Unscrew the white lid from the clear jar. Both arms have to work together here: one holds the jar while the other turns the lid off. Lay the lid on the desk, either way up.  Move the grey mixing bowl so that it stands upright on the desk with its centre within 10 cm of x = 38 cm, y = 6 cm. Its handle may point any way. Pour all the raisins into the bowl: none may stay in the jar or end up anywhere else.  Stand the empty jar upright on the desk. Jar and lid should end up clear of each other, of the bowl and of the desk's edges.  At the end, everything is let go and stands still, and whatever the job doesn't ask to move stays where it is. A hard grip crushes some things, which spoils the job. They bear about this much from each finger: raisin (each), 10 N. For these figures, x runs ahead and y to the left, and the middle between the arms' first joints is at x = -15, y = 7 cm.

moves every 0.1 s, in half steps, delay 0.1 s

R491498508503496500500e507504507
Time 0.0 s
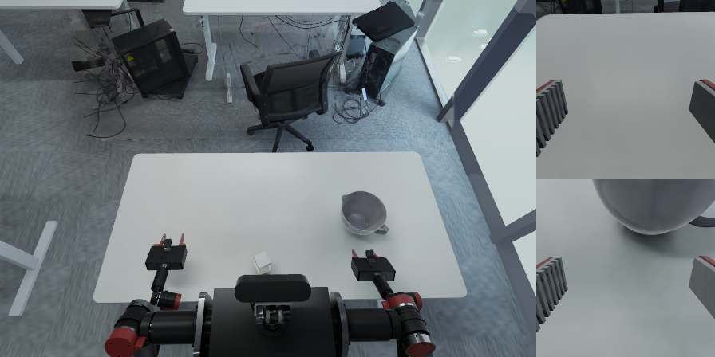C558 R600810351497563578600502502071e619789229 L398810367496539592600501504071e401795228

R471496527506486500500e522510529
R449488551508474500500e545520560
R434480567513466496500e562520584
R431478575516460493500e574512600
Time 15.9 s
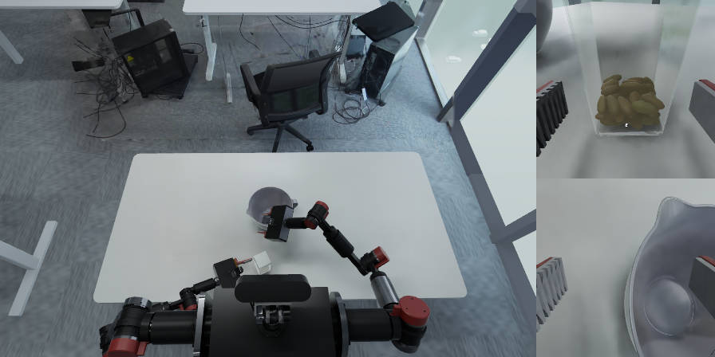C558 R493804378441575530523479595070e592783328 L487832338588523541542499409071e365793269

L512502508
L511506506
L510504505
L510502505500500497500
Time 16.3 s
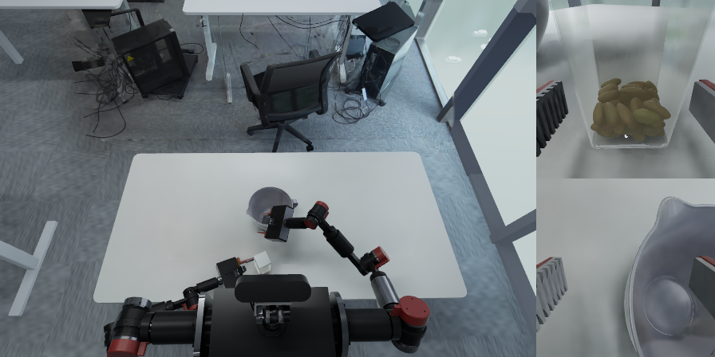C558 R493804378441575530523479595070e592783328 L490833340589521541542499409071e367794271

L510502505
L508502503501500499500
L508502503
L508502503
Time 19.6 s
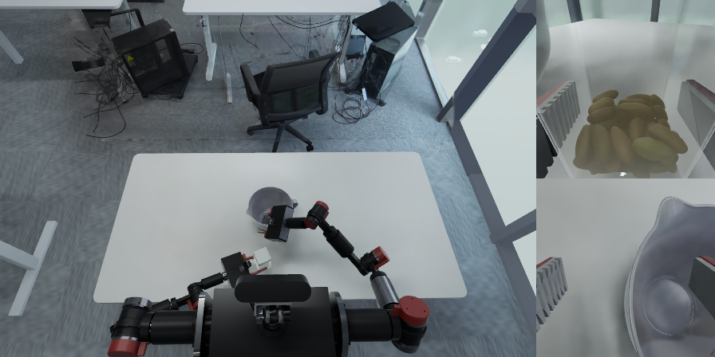C558 R493804378441575530523479595070e592783328 L496821342589517541542499409057e371797271

L500474500
L500474500
L500478500
L500490500
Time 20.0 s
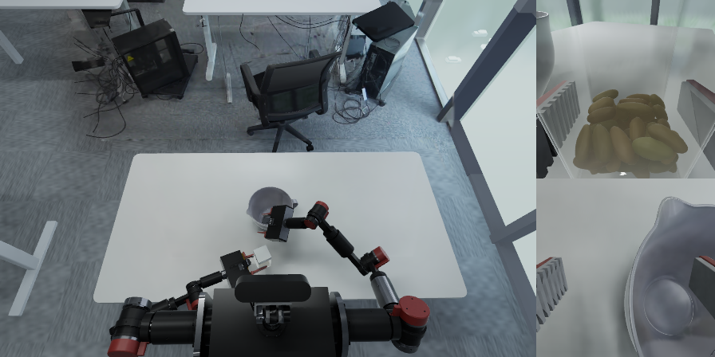C558 R493804378441575530523479595070e592783328 L496816342589518541542500409057e371797270

hold
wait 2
R500494503499504501500e496500501
R495480510494512505500e486498499
R491460519491520511500e473496500
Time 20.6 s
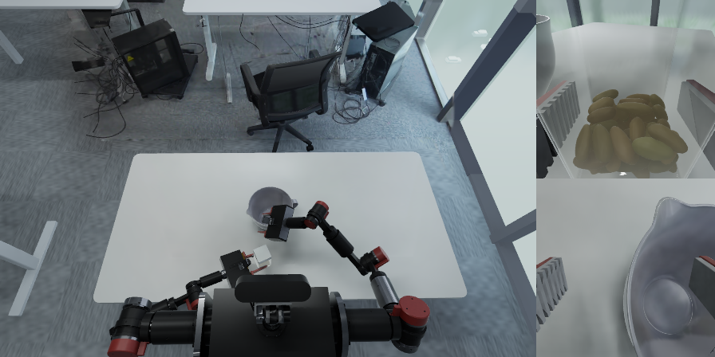C558 R493802379441574531526481595070e591783328 L496815342589517541542499409057e371797269

R488444525485530516500e460496499
R488432531479538522500e451492497
R489428532475542526500e444490495
R495428530468548530500e438488492
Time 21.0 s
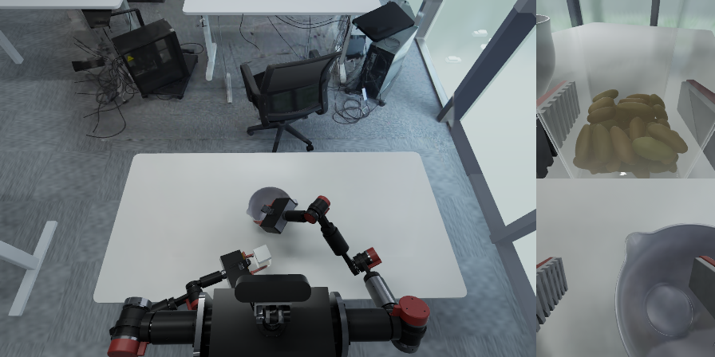C558 R491790385439570537550498586070e582782327 L496815342589517541542499409057e371797269

R499432525459552533500e434484491
R501438521455552534500e431480488
R504452513449550534500e433480483
R506466503445550532500e436478481
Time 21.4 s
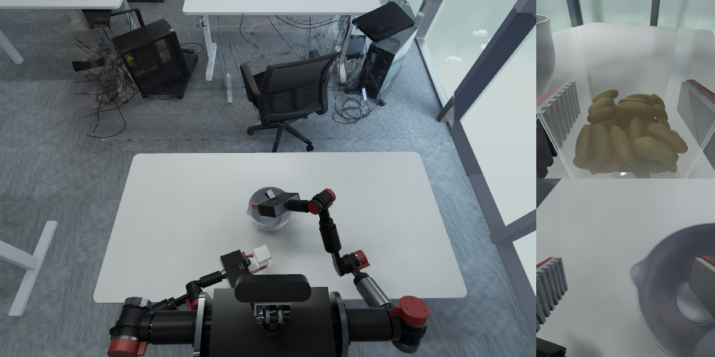C558 R491776391437567539575538554070e568778325 L496815342589517541542499409057e371797269

R504478496444548531500e440478479
R502490487444542528500e444478478
R499498482448536524500e451480480
R497502479453530520500e460482483
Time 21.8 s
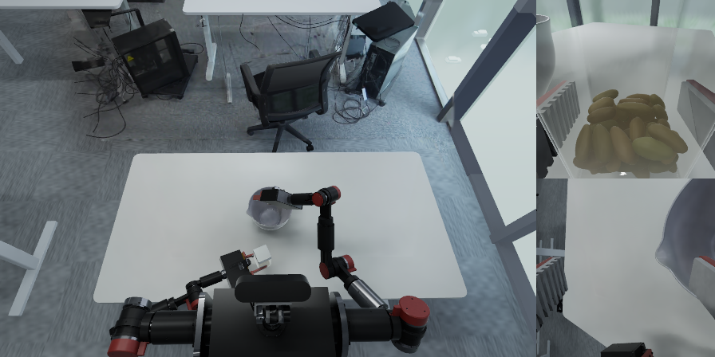C558 R493771390435568533573568503070e556773321 L496815342589517541542499409057e371797269

R497506479458524514500e468484486
R496506481469518510500e476488489
R498504489483510505500e486494491
R499502496496502501500e494498497
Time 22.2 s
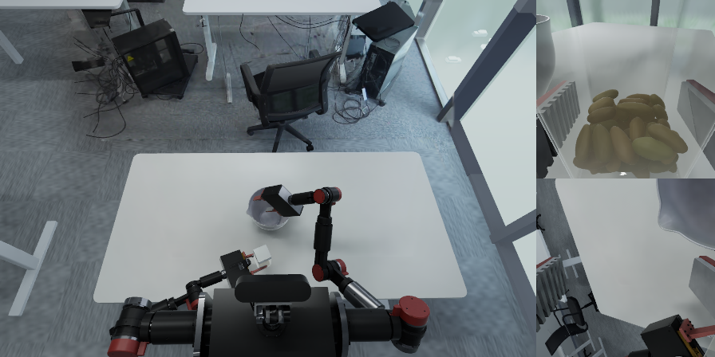C558 R492773386433570525564572472070e549770318 L496815342589517541542499409057e371797269

hold
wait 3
L484486518507494502490e499500490
L441450560525482507490e495496469
L392416598545470516490e490492452
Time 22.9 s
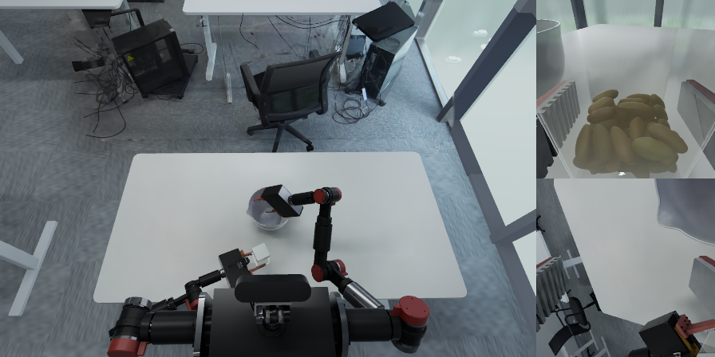C558 R492773386433570524564571471070e549770318 L492812346587516546546505411057e371797267

L359402604550464522490e488488443
L361408583546466526490e489488447
L406438546529476519490e494490464
L464478514511490506490e498496486
